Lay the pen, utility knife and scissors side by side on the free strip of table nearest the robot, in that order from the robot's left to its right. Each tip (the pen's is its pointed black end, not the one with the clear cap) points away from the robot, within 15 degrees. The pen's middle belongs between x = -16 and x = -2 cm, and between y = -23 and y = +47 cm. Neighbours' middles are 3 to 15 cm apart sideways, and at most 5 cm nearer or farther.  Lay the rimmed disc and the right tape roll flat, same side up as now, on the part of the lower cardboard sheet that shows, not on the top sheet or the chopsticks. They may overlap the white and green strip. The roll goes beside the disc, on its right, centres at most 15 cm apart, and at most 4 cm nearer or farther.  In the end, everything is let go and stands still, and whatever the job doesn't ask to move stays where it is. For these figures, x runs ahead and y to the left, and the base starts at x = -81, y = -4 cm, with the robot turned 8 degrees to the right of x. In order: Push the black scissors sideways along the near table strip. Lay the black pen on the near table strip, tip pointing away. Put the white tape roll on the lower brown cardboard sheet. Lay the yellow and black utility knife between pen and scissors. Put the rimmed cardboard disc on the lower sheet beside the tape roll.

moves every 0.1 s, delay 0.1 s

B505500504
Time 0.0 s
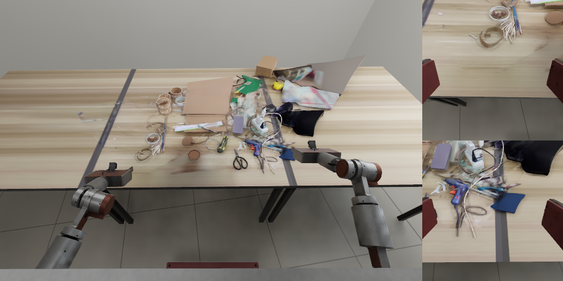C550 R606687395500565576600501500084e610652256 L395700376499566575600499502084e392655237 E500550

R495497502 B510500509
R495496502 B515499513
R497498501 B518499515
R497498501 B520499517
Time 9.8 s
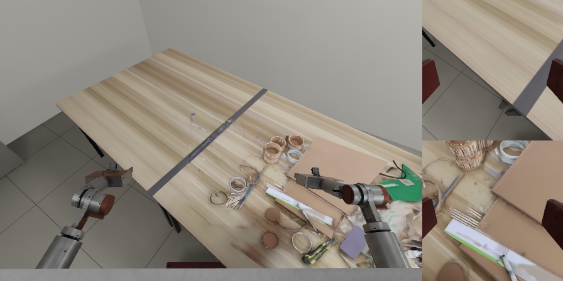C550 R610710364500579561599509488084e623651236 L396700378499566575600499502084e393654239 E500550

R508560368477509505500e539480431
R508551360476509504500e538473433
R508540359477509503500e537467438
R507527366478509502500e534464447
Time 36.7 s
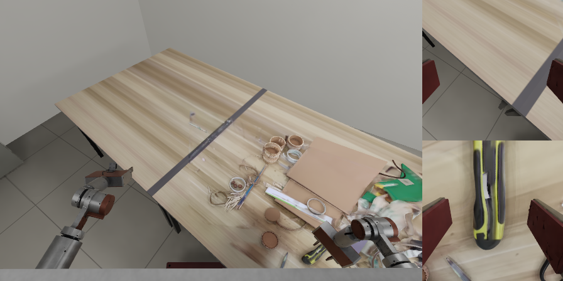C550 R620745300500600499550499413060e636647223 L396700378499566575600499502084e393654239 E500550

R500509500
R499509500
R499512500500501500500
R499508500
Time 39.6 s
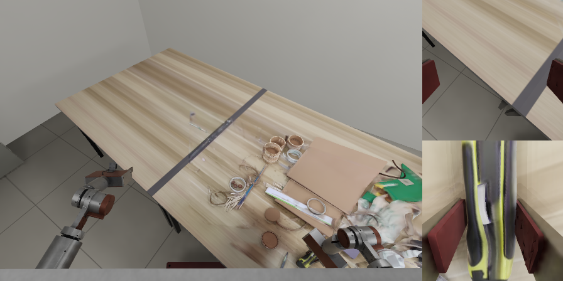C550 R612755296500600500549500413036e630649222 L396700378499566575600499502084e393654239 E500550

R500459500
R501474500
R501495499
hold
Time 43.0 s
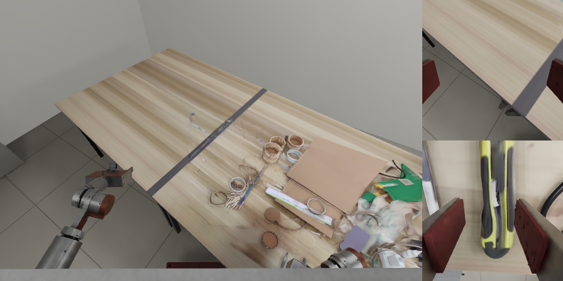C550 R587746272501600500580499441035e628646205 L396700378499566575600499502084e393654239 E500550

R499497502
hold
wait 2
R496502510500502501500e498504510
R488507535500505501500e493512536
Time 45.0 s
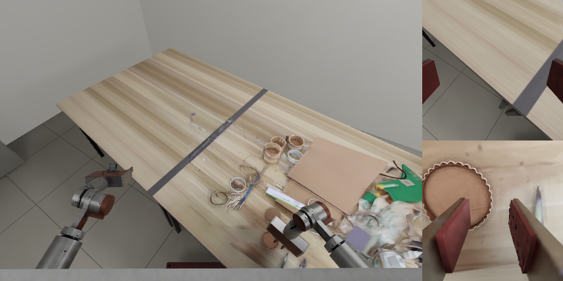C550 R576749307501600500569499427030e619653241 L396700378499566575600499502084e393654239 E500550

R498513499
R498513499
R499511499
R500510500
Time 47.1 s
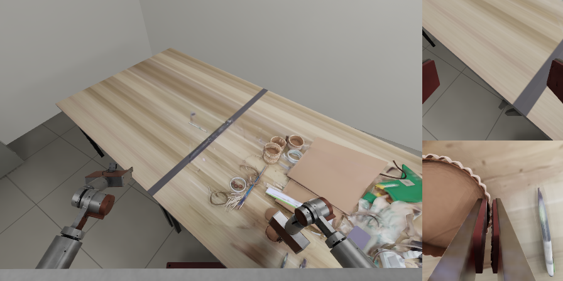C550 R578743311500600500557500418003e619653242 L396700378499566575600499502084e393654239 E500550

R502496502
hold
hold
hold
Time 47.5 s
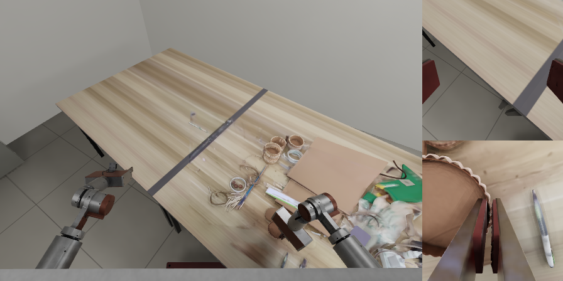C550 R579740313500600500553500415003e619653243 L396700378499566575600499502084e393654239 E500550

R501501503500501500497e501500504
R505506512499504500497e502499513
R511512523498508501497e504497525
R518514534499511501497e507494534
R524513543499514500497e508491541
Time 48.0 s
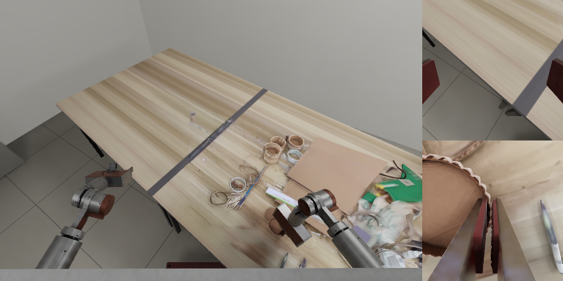C550 R582744319500600498546499411003e621651250 L396700378499566575600499502084e393654239 E500550

R532512550499517499497e508487547
R537508554500518499497e509484548
R541502554501519499497e510482546
R541498552502520499497e509481541
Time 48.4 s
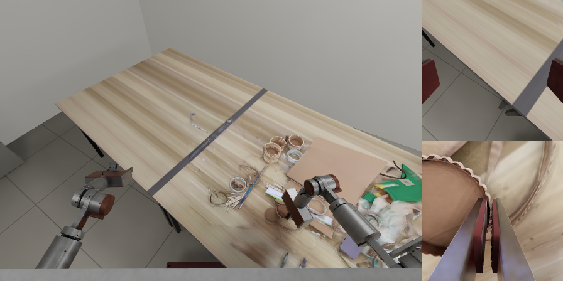C550 R594749336500600497526497403003e624647267 L396700378499566575600499502084e393654239 E500550

R538495545502518500497e507482535
R531494535502513500497e506485526
R519496520501508499497e503491515
R507498508501503500497e501497506
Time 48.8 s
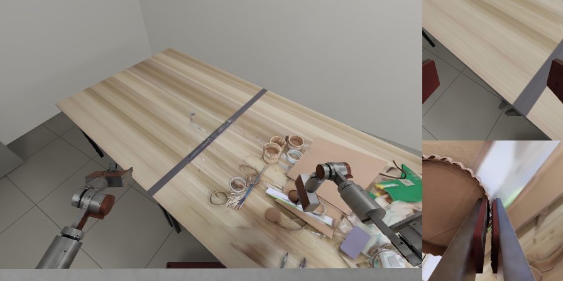C550 R611747355500600499499499400003e627640282 L396700378499566575600499502084e393654239 E500550

R500499502
hold
hold
hold
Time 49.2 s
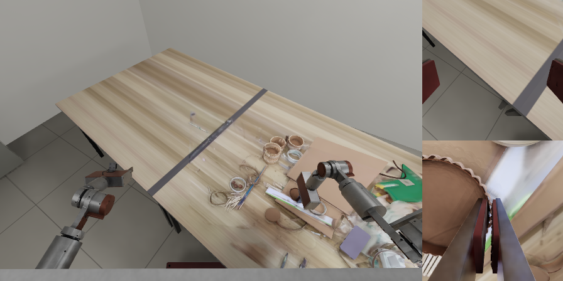C550 R612747357500600500497500400003e627639283 L396700378499566575600499502084e393654239 E500550

R500503501
R500506501
R500507501
R499507501
R500506501
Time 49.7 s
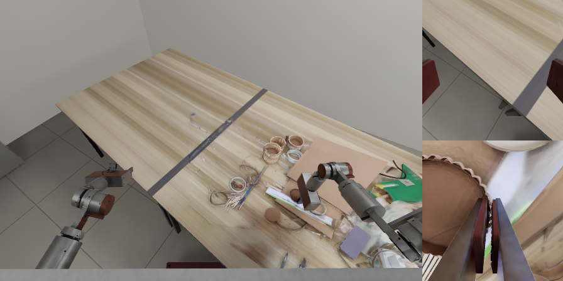C550 R613749357501600500497500400003e626639284 L396700378499566575600499502084e393654239 E500550

R500505500
R499502500500500500518
R499501500500500500518
R500500500500500500508
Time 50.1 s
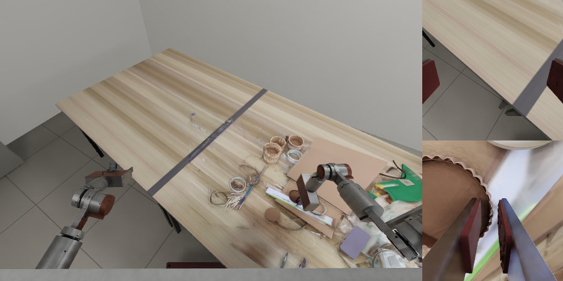C550 R613751357500600500497500400016e625639284 L396700378499566575600499502084e393654239 E500550

hold
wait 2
R500488500
R500475500
R499470493500500500540
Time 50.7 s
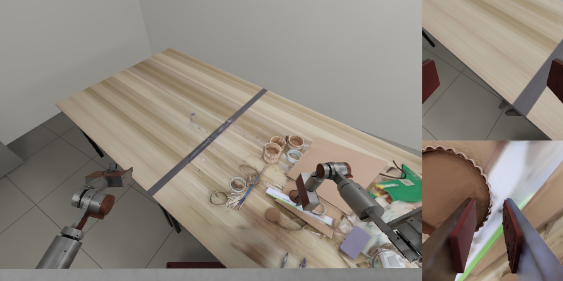C550 R611747357500600500497500400020e627639283 L396700378499566575600499502084e393654239 E500550

R498468487500500500540
R499469482499500499540
R499468483500500499524
R498468484500500500510
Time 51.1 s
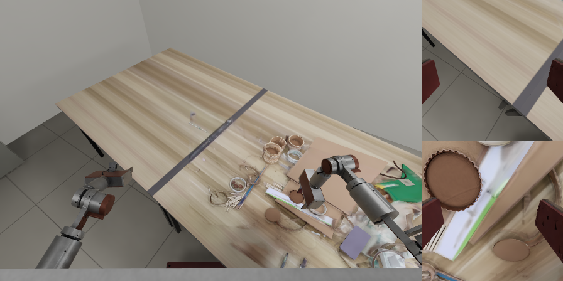C550 R610733352500600500497500400078e635639277 L396700378499566575600499502084e393654239 E500550

R498468483
R500482490
R501496497
hold
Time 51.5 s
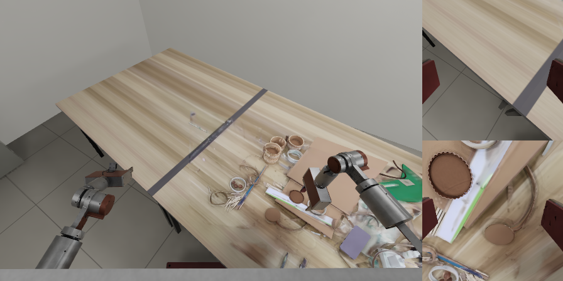C550 R609723348500600500497500400083e640639273 L396700378499566575600499502084e393654239 E500550

hold
hold
hold
hold
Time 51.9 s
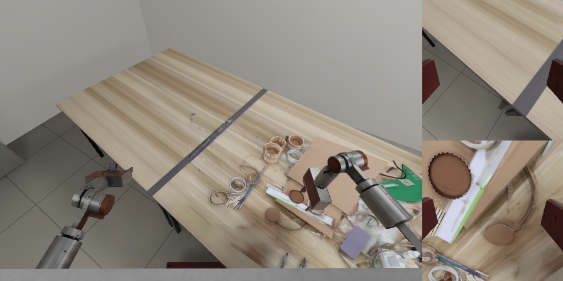C550 R609723348500600500497500400083e640639273 L396700378499566575600499502084e393654239 E500550

hold
hold
hold
hold
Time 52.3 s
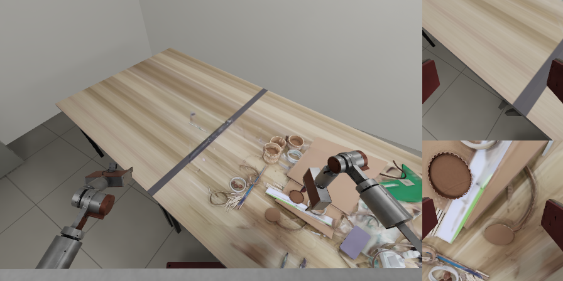C550 R609723348500600500497500400083e640639273 L396700378499566575600499502084e393654239 E500550

hold
hold
hold
hold
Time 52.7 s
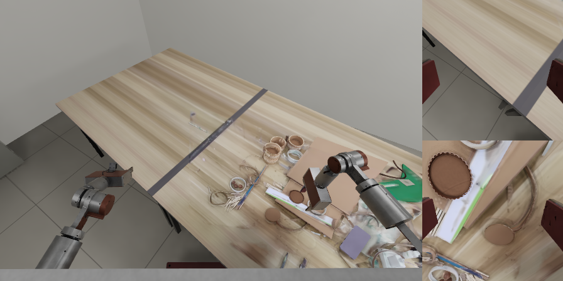C550 R609723348500600500497500400083e640639273 L396700378499566575600499502084e393654239 E500550

done
